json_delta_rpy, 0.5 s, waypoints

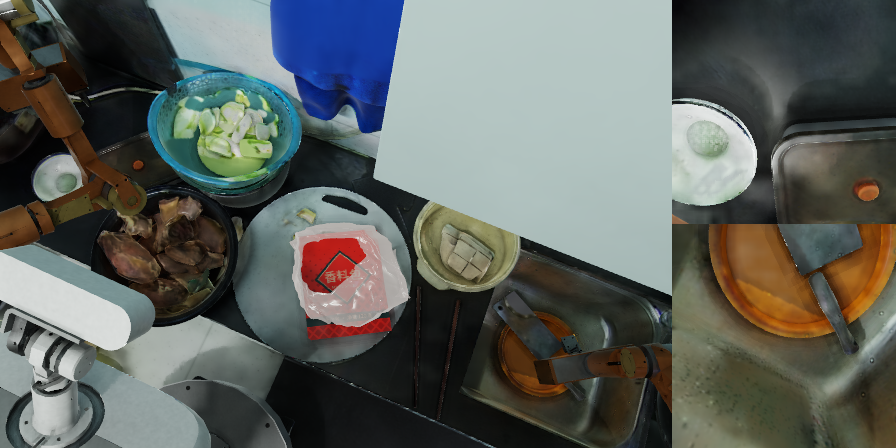R 377 -665 -12, 4 -3 -100, 55 -84 5, 84. L 433 461 153, 1 0 -100, 70 -72 1, 84. Camera 157 -257 1074, 28 12 -95, 40 -92 0

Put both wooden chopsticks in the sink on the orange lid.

{"right": {"position": {"x": -1.1, "y": 53.3, "z": 87.5}, "rotation": {"roll": 2.3, "pitch": 2.1, "yaw": -18.3}}, "left": {"position": {"x": -0.2, "y": -0.1, "z": 0.0}}}
